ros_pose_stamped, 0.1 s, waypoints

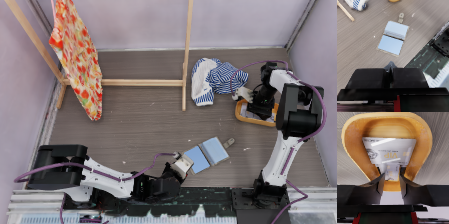R 352 -381 23, -1 4 -100, 96 -27 -2, 45. L 89 -30 58, 63 -61 -48, -70 -72 0, 0. Camera -172 0 960, 50 2 -87, 0 -100 -3
right_pose: {position: {x: 0.3522, y: -0.3807, z: 0.0225}, orientation: {x: -0.797, y: -0.603, z: -0.010, w: 0.019}}
right_gripper: {position: 0.0446}
left_pose: {position: {x: 0.0888, y: -0.0298, z: 0.0576}, orientation: {x: 0.796, y: -0.322, z: 0.475, w: 0.193}}
left_gripper: {position: 0.0000}

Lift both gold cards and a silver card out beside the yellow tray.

right_pose: {position: {x: 0.3575, y: -0.3850, z: 0.0318}, orientation: {x: -0.797, y: -0.604, z: -0.012, w: 0.001}}
right_gripper: {position: 0.0428}
left_pose: {position: {x: 0.0891, y: -0.0297, z: 0.0568}, orientation: {x: 0.795, y: -0.325, z: 0.474, w: 0.194}}
